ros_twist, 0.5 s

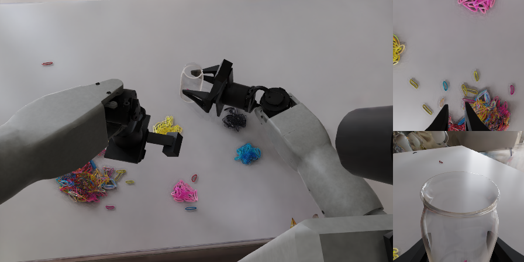R 599 77 57, 42 89 -18, 90 -43 0, 54. L 404 213 106, -5 -9 -100, -96 26 2, 16. Camera 98 165 938, 39 -10 -92, -7 -99 7

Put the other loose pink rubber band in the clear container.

right_twist: {linear: {x: 0.000, y: 0.000, z: 0.000}, angular: {x: 0.00, y: 0.00, z: 0.00}}
right_gripper: {position: 0.050}
left_twist: {linear: {x: -0.084, y: 0.066, z: -0.038}, angular: {x: 0.10, y: -0.06, z: 0.19}}
left_gripper: {position: 0.021}
